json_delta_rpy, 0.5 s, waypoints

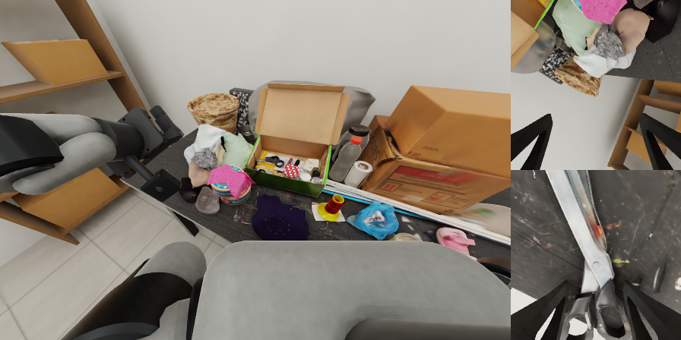R 86 -277 15, 1 1 -100, 22 -98 -1, 57. L 325 267 324, 79 0 -61, -35 82 -46, 89. Base. Camera 63 60 509, 70 1 -71, 0 -100 -1

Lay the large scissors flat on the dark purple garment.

{"right": {"position": {"x": -1.9, "y": -0.7, "z": -1.3}, "rotation": {"roll": -0.3, "pitch": 0.1, "yaw": -0.2}, "grip": 0.64}, "left": {"position": {"x": 0.0, "y": 0.1, "z": 0.0}, "rotation": {"roll": 0.0, "pitch": 0.1, "yaw": 0.0}}, "base": {"forward": -0.1, "left": 0.0, "turn_left": 0.0}}
